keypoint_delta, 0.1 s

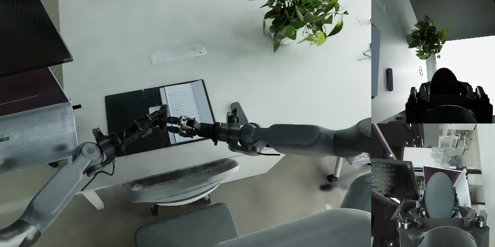R -76 800 378, -99 -1 17, 0 100 7, 80. L -74 799 413, 82 0 57, 5 -100 -7, 58. Camera 1092, 0 90 43, 100 0 0

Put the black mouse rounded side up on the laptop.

R505500500500496499500505500 L494499501498542504502459498
